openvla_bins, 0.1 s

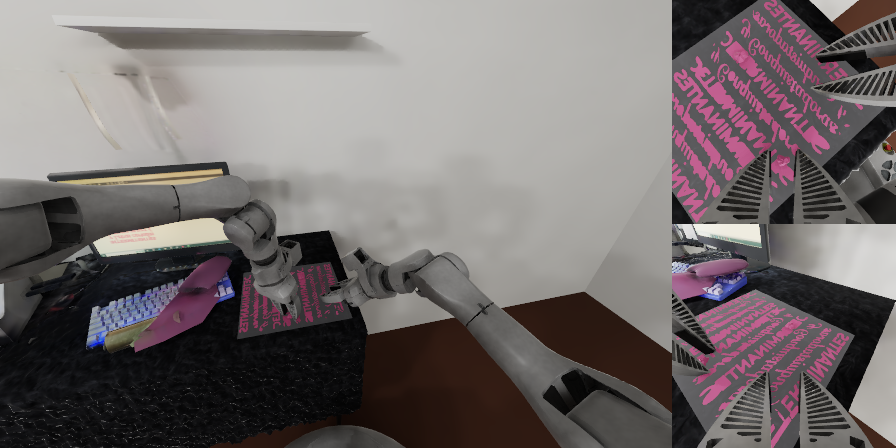R -21 207 813, -61 32 73, 60 -41 69, 39. L -127 245 748, 11 74 67, 89 23 -40, 31. Base. Camera 608, 0 -86 -51

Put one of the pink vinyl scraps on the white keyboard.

128 128 128 128 128 128 84 128 127 129 128 128 128 56 128 128 128
